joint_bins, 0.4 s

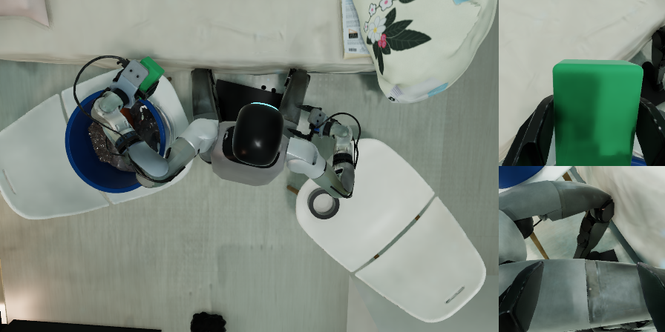R joints 17 -55 3 -5 32 -19 70, 80 -130 523, 6 92 -38, 94 -18 -28, 78. L joints 113 44 94 -13 -92 -5 -72, 118 313 799, 61 -31 -73, -49 -87 -4, 60. Camera 137 26 1908, -18 -3 -98, 22 -98 -1

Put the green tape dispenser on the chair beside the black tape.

53 138 151 122 158 181 135 255 110 205 127 110 130 109 161 62
